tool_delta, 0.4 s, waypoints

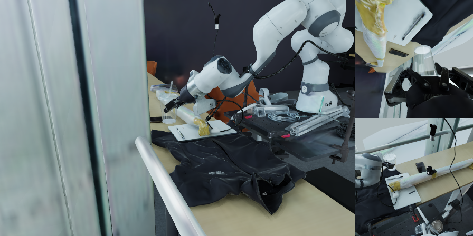R -31 380 1140, -60 65 47, -61 0 -79, 74. Camera 534, 0 35 94, 100 0 0

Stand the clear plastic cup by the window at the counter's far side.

R581590392468499474461
